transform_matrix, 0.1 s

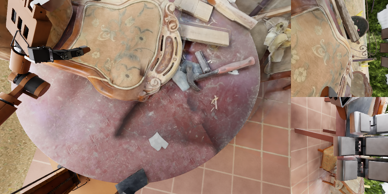R 260 -125 10, 44 29 -85, -90 20 -40, 0, tips -134 -65 119, -109 -66 87, -71 -82 98, -52 -108 86. L 402 435 190, 55 4 -83, 53 75 39, 121, tips -132 38 143, -216 178 107, -191 209 105, -161 233 94. Camera 433 63 565, 11 18 -98, 87 -50 1
right matrix: -0.049 -0.895 0.443 0.260 -0.936 0.195 0.292 -0.125 -0.348 -0.400 -0.848 0.010; gripper: 0.000; thumb: -0.134 -0.065 0.119; index: -0.109 -0.066 0.087; middle: -0.071 -0.082 0.098; ring: -0.052 -0.108 0.086
left matrix: -0.641 0.533 0.552 0.402 0.660 0.750 0.043 0.435 -0.392 0.392 -0.833 0.190; gripper: 0.121; thumb: -0.132 0.038 0.143; index: -0.216 0.178 0.107; middle: -0.191 0.209 0.105; ring: -0.161 0.233 0.094

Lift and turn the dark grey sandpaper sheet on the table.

right matrix: -0.040 -0.896 0.443 0.261 -0.940 0.184 0.286 -0.124 -0.338 -0.405 -0.850 0.014; index: -0.110 -0.066 0.087; ring: -0.052 -0.108 0.087
left matrix: -0.641 0.532 0.553 0.402 0.660 0.750 0.043 0.435 -0.392 0.392 -0.832 0.190; thumb: -0.131 0.037 0.143; index: -0.216 0.177 0.107; middle: -0.191 0.208 0.106; ring: -0.160 0.232 0.094
